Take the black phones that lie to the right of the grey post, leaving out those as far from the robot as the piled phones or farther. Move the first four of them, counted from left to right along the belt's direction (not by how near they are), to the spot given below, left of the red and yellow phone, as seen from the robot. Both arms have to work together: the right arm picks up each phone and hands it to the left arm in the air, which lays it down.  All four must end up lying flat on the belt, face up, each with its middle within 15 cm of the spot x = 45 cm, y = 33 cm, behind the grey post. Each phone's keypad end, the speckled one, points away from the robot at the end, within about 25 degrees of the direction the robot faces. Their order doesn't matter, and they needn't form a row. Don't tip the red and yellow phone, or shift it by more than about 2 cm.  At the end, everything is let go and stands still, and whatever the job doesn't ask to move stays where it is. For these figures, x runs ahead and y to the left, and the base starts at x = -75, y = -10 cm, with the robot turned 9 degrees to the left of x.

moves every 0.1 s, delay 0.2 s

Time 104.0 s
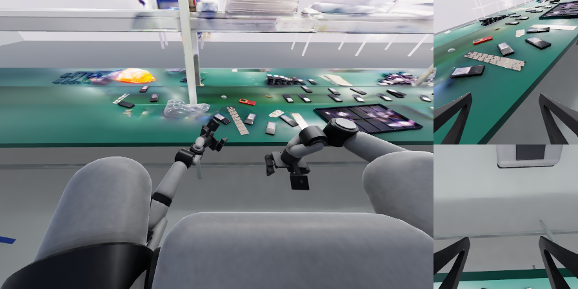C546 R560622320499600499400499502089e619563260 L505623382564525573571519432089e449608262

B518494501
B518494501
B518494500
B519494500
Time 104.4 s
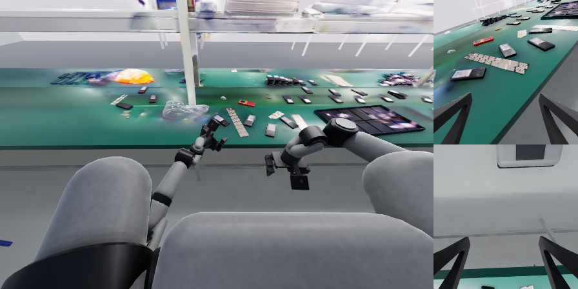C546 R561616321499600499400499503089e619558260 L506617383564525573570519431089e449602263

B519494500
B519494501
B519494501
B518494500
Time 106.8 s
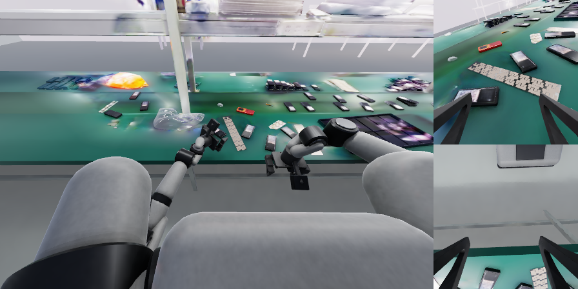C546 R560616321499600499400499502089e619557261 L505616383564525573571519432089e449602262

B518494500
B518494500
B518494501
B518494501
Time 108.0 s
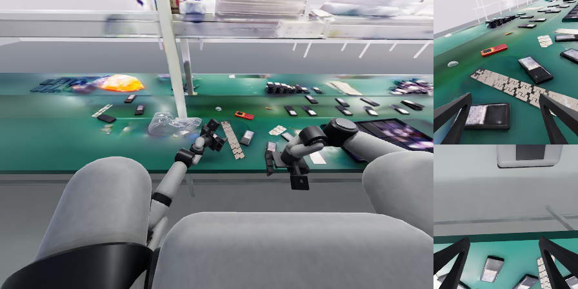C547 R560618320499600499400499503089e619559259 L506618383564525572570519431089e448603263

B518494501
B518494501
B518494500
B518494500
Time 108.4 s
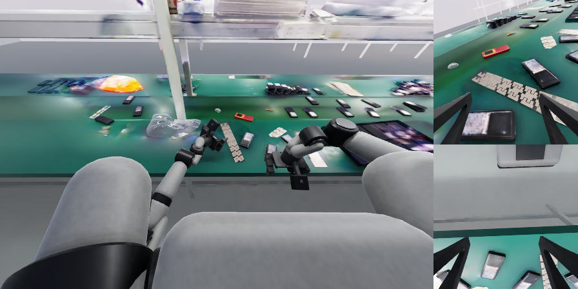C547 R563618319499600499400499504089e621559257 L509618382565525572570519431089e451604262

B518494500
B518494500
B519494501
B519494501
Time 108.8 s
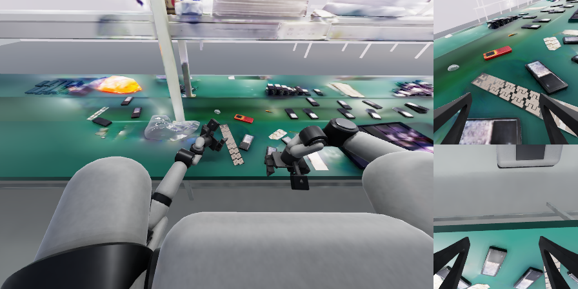C546 R562617321499600499400499503089e620559260 L507618384564525573570519431089e449603263

B519494500
B519494500
B518494500
B518494500
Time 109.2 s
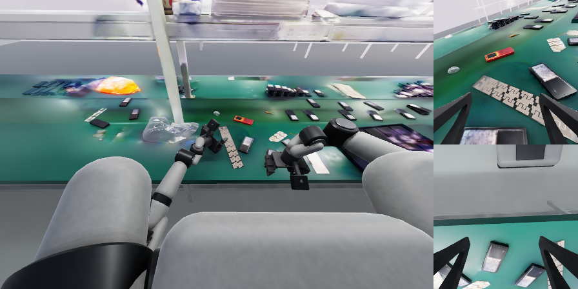C546 R562614322499600499400499503089e621555261 L508615384564525573570519431089e450600264

B518494500
B518494501
B518494501
B518494500
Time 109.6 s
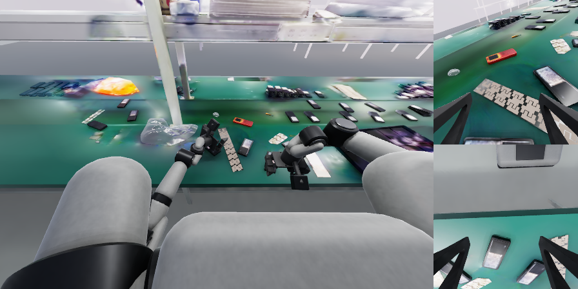C547 R562622320499600499400499503089e620563259 L507622382564525573571519432089e450607262

B518494500
B519494501
B519494501
B514495500
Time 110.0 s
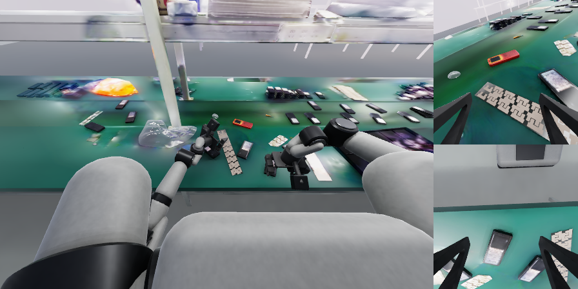C546 R561618321499600499400499503089e619559260 L506618384565525572570519431089e448604264

B509496500
hold
hold
hold
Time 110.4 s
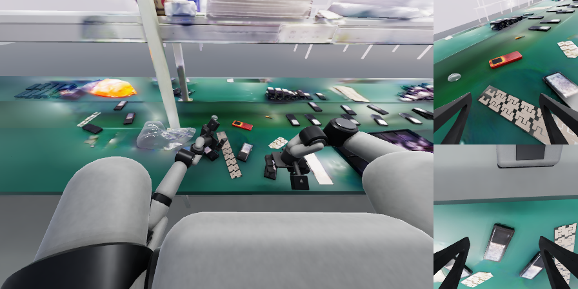C546 R567619322499600499400499503089e625560261 L512619384564525573570519431089e454604264

hold
R500500502500501501500e500500501
R499502509499504502500e498499505
R498504518498507505500e496498510
R496505527499510507500e494497516
R496505534499511507500e492495520
R495509535499511506500e490492524
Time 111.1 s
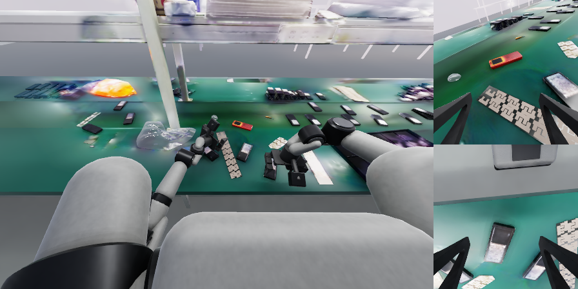C546 R562619325495600496400495507089e621558264 L506617382563525574572519433089e451603261

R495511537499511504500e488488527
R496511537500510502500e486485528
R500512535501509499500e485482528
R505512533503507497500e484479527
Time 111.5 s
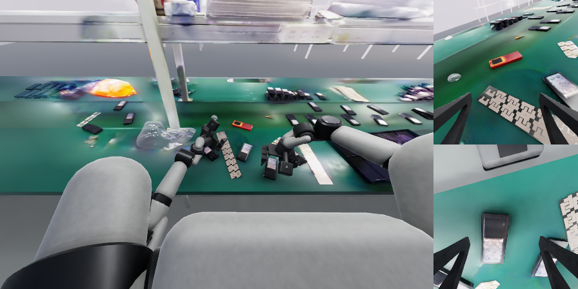C546 R561625336488599493403490523089e617554273 L506617382563525574572519433089e451603261

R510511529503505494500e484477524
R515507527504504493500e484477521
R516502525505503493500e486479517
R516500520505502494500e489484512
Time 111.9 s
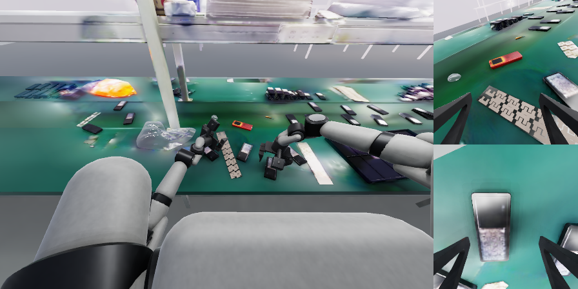C546 R564632346493600495406495532089e611547282 L506617382563525574572519433089e451603261

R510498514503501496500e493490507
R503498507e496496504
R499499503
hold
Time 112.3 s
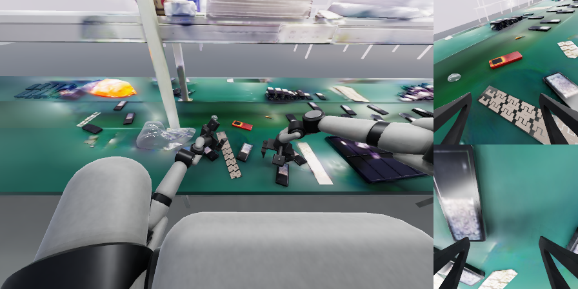C546 R569633352500600499406500535089e607541286 L506617382563525574572519433089e451603261

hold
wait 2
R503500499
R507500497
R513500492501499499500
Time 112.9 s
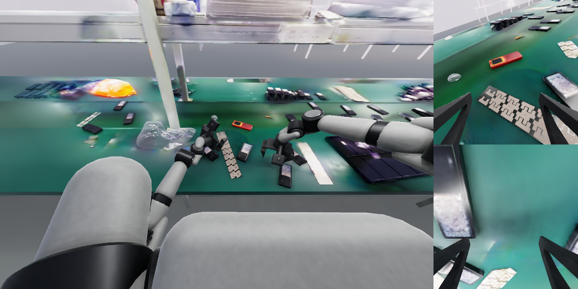C546 R569633353500600499406500535089e607541286 L506617382563525574572519433089e451603261

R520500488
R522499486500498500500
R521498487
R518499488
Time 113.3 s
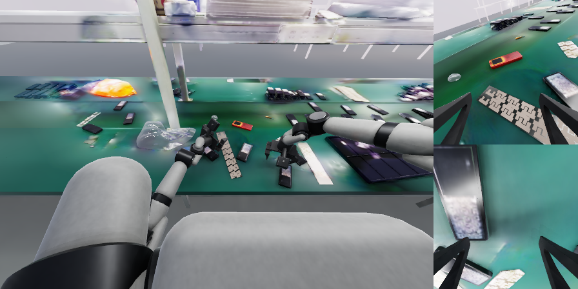C546 R575633349500600500406500534089e609539283 L506617382563525574572519433089e451603261

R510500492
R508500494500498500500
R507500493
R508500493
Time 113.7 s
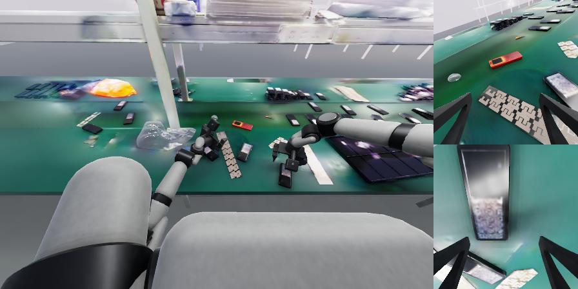C546 R581633347500600500406500533089e611537281 L506617382563525574572519433089e451603261

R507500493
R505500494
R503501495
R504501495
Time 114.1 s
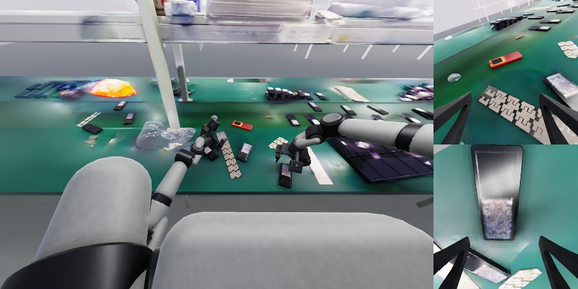C546 R583632345500600501405500533089e612536279 L506617382563525574572519433089e451603261

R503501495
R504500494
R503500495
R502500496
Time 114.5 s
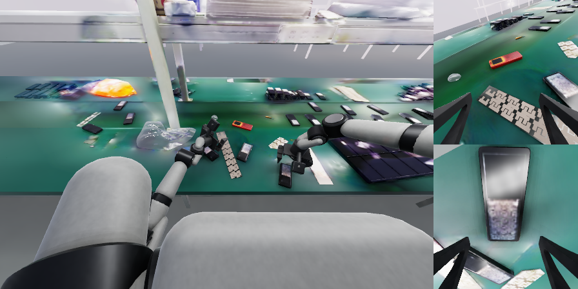C546 R585632344500600501405500533089e613536278 L506617382563525574572519433089e451603261

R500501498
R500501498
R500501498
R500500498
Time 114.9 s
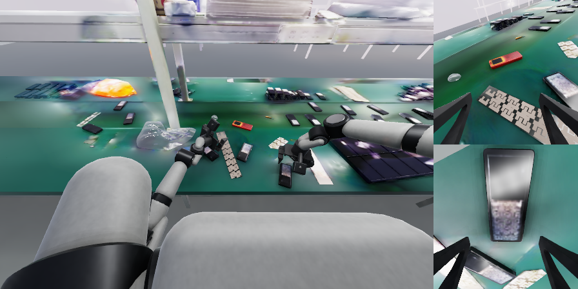C546 R586632344501600501405500532089e613535278 L506617382563525574572519433089e451603261

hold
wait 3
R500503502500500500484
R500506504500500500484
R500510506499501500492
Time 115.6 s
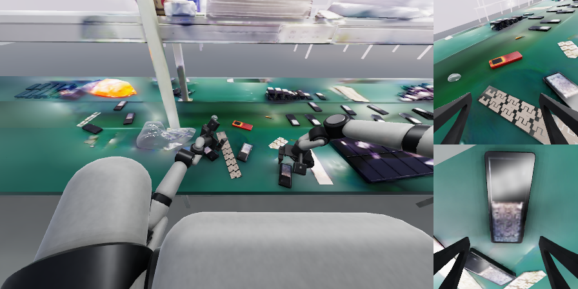C546 R586633343500600500405500532085e613536278 L506617382563525574572519433089e451603261

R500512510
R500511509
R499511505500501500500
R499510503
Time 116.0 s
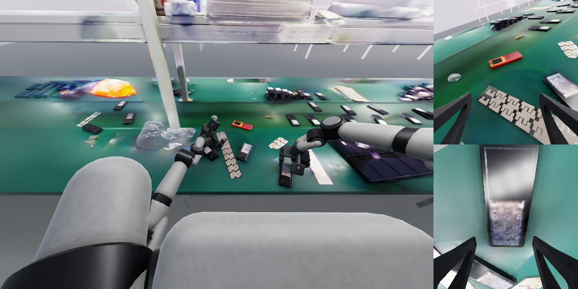C546 R586637345501600499405501532072e612539280 L506617382563525574572519433089e451603261

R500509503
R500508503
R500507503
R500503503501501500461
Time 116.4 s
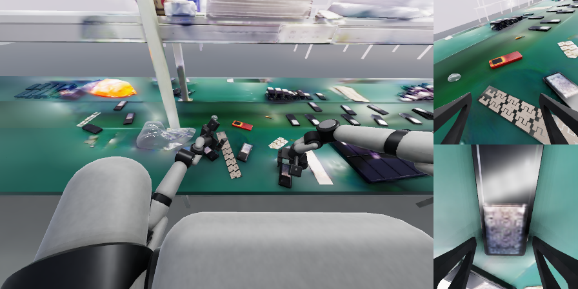C546 R586640345501600499405501532072e611541281 L506617382563525574572519433089e451603261

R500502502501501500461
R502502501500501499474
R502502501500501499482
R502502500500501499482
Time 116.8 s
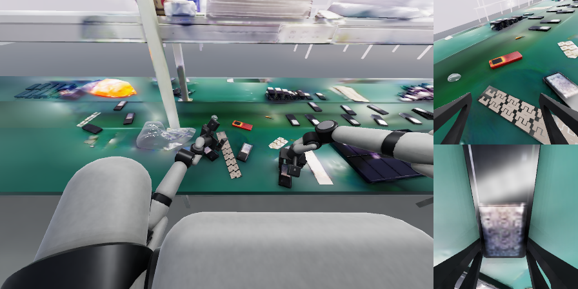C546 R585641346500600500405500532052e611542282 L506617382563525574572519433089e451603261

R502501500500501499482
R502496501
R501491502
R498481507502503499490
R493473511504505499490
R486470518508507499490
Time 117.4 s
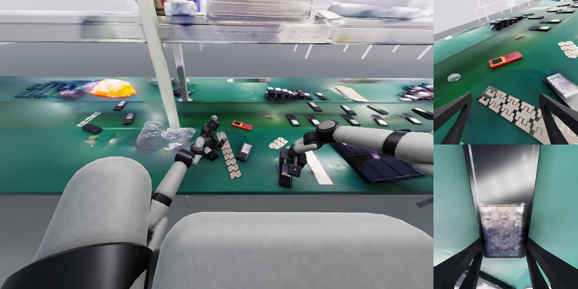C546 R585640346500600500406500534052e611541281 L506617382563525574572519433089e451603261

R485472520509509498490
R482475520509510499490
R481475520509510499490
R482474520509510498490
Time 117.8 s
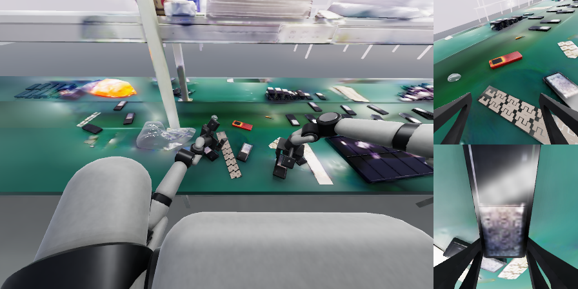C546 R579630353501599511410496544052e612536280 L506617382563525574572519433089e451603261

R481474520509510498490
R480476521509510499490
R478477521508509499490
R475483521506507500490
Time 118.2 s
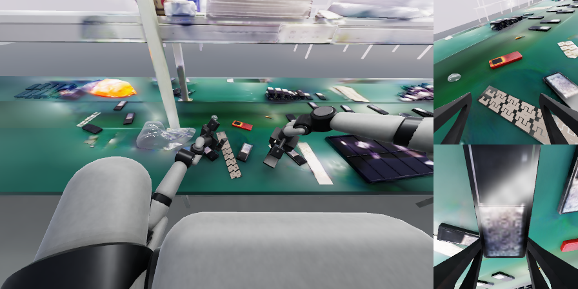C546 R572620362505597524417491556052e612534280 L506617382563525574572519433089e451603261

R473487523504505500490
R472493525502503500490
R472494528502502500490
R473495528502502499490
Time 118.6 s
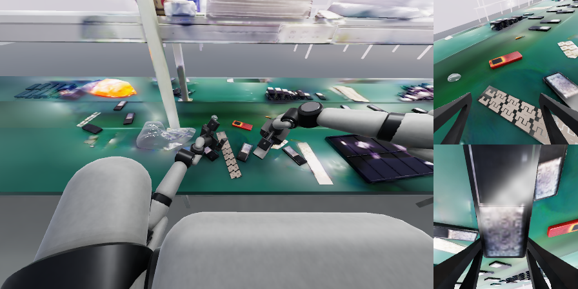C546 R562615369508595530422487562052e608536285 L506617382563525574572519433089e451603261

R472497526502502499490
R471496527
R471496527501502500490
R472497526501502500490
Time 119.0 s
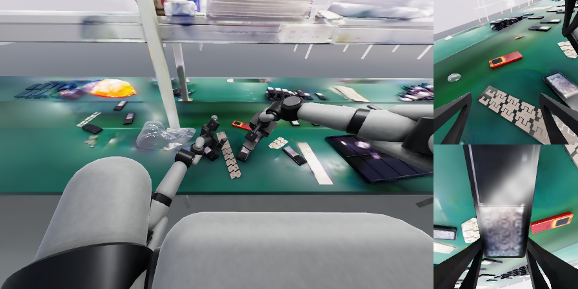C546 R552614380509594533424485563052e600540293 L506617382563525574572519433089e451603261

R470498525501501500490
R470497526501501500490
R470497526501501500490
R469497524501501500490
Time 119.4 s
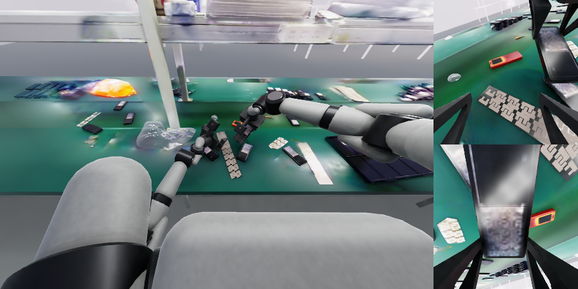C546 R542613391511593535426484565052e589545301 L506617382563525574572519433089e451603261

R470497522501501500490
R480497513
R482497505
R483497504500501500490
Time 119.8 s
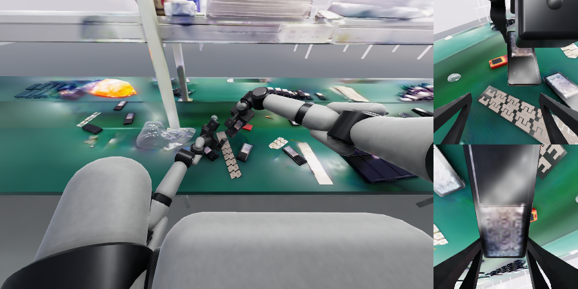C546 R532613400511592537427483566052e576547306 L506617382563525574572519433089e451603261

R483496499
R484496493
R490497492
R494500491
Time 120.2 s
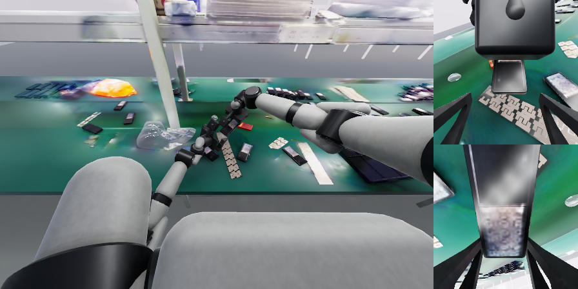C546 R526612401511592537428482567052e571548308 L506617382563525574572519433089e451603261

R497499493
R496499493
R496499494
R497499495
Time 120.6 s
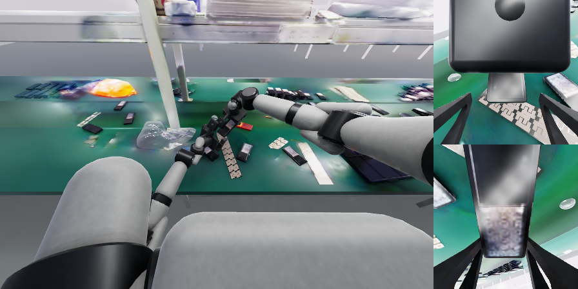C546 R523611398511592538428481566052e572548307 L506617382563525574572519433089e451603261

R499500496
R499500496
R498500495
R497500495
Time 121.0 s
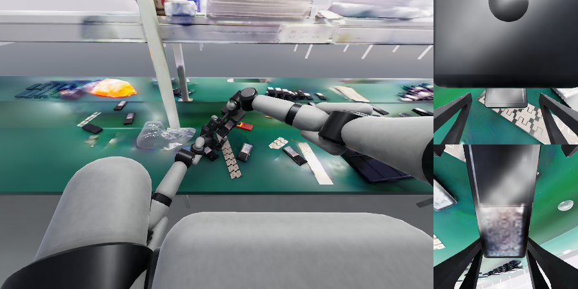C546 R522611397511592538428481566052e573548307 L506617382563525574572519433089e451603261

R498500496
R500500497
R500500498
hold
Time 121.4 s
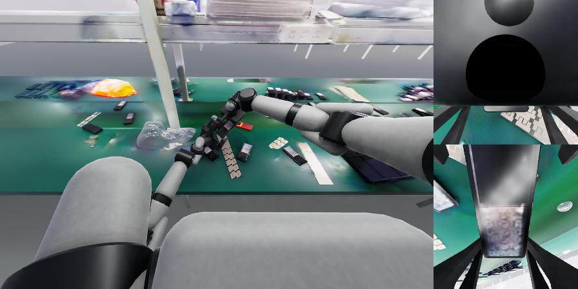C546 R521611396511592538427481566052e573548307 L506617382563525574572519433089e451603261

hold
hold
hold
hold
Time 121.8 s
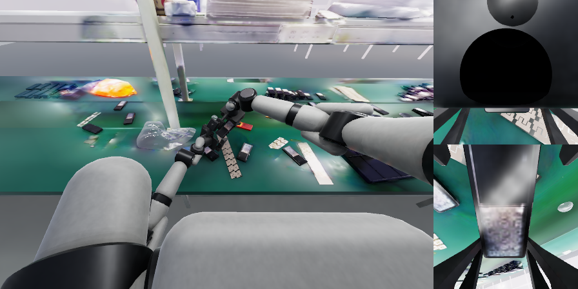C546 R521611396511592538428482567052e573548307 L506617382563525574572519433089e451603261

hold
B506499500
B510500500
B515500500
B518500500
B519500500
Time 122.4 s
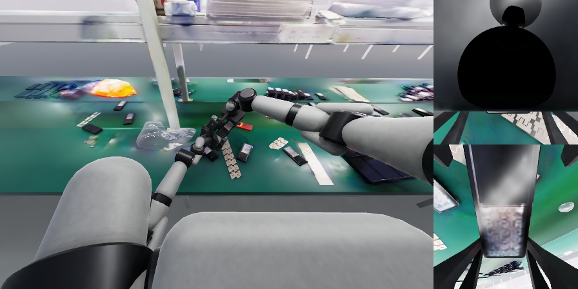C546 R521611396511592537428482567052e573548308 L506617383563525574572519433089e451603261

B519500500
B519500500
B519500500
B519500500
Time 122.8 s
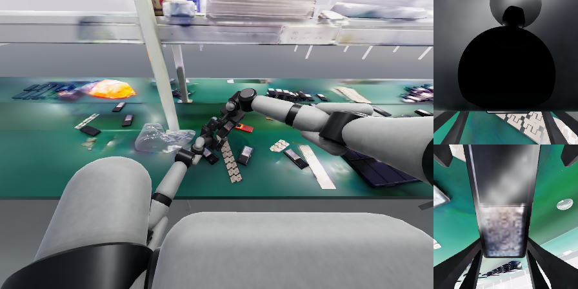C546 R527614394512592537429482569052e577551305 L512620381564525572570519431089e454605261

B519500500
B519500500
B519501500
B519501500
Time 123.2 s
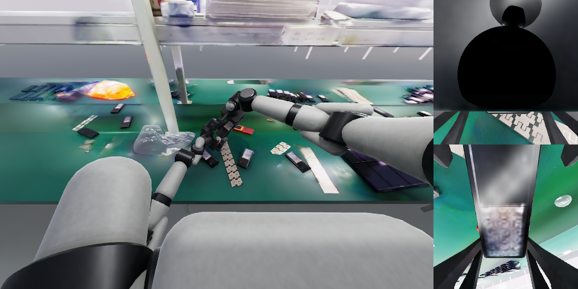C547 R520612395512592537429482569052e570549306 L505619382564525572570519431089e447604262

B519501500
B519501500
B519501500
B519501500
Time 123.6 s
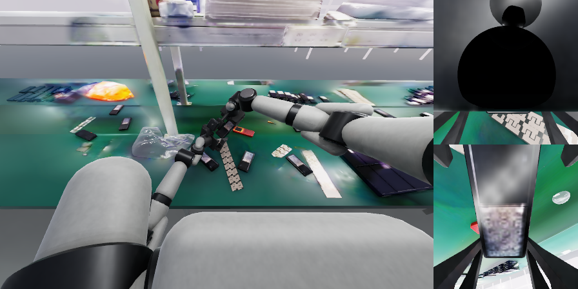C546 R523610399512592537429482568052e573547310 L508616386564525573571519432089e451601265

B518501500
B518501500
B518501500
B519502500
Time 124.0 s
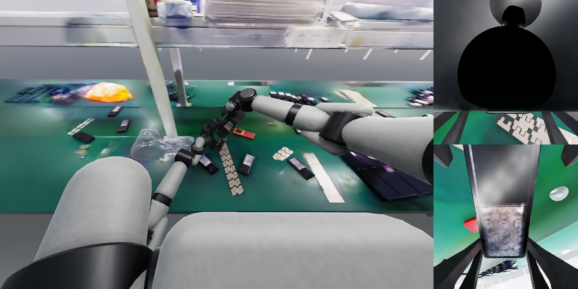C546 R525615396512592537429482568052e575552306 L510621383564525573571519432089e453606262

B519502500
B519502500
B519501500
B519501500
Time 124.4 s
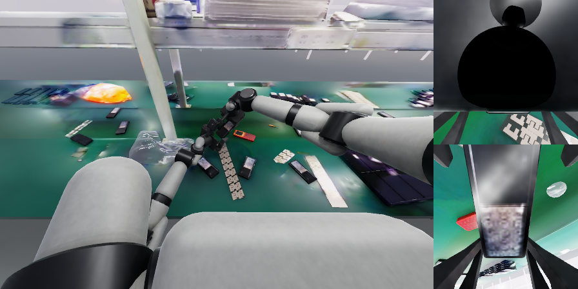C546 R527612397512592537429482568052e578549308 L512618384564525573571519432089e455603263

B519501500
B519501500
B519501500
B519501500
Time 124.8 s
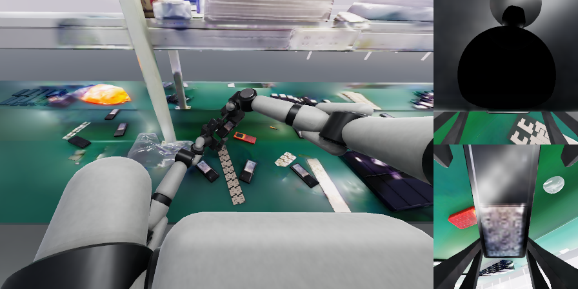C546 R520611397512592537428482568052e571548308 L505618384563525573571519432089e449603263

B519501500
B519502500
B519502500
B519502500
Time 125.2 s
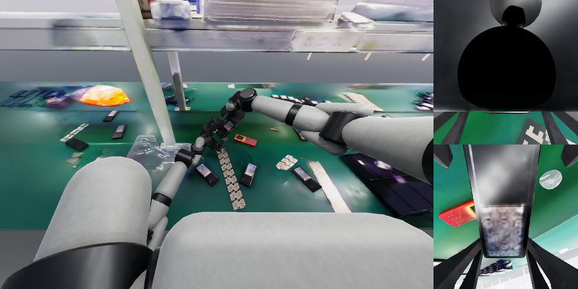C547 R521612399512592537429482568052e572549309 L506618385564525573571519432089e450604264

B518501500
B518501500
B518501500
B519501500
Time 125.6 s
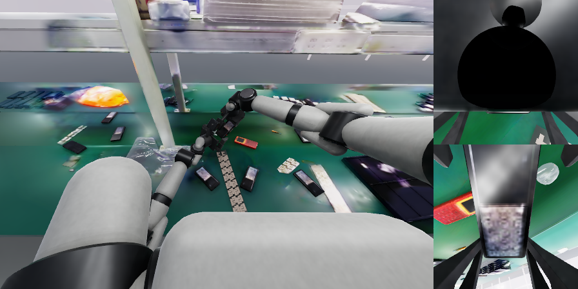C546 R522610397512592537429482568052e572547308 L507616384564525573571519432089e450601263

B519501500
B519501500
B519502500
B519502500
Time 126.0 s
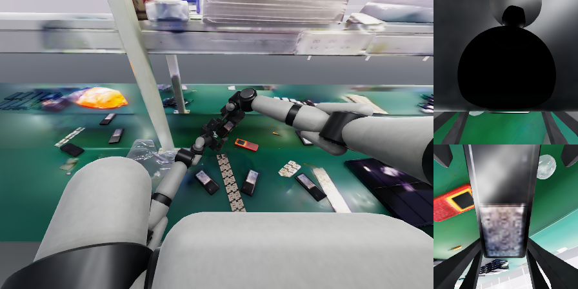C546 R522612396512592537429482568052e572549306 L506619382564525573571519432089e450604262

B519502500
B519501500
B519501500
B519501500
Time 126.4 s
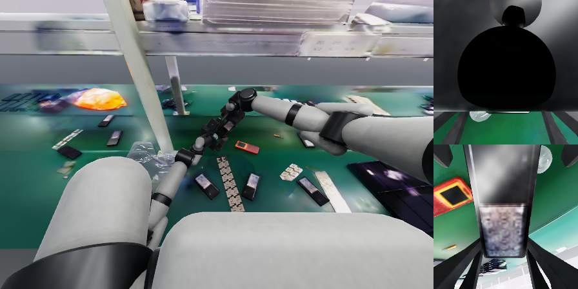C546 R518611398512592537428482567052e569548309 L503617385563525573571519432089e447602264

B519501500
B514501500
B509501500
hold
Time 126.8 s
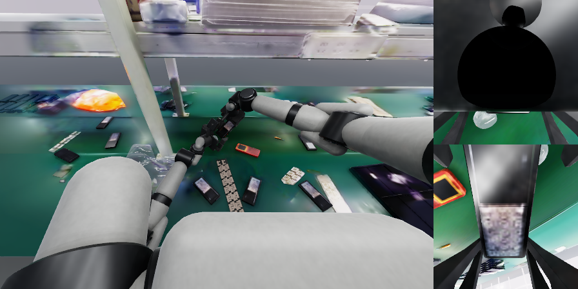C546 R522613400512592537429482569052e571550310 L506620387564525572570519431089e449605266

hold
hold
hold
L500500500500500500460
L500500500500500500460
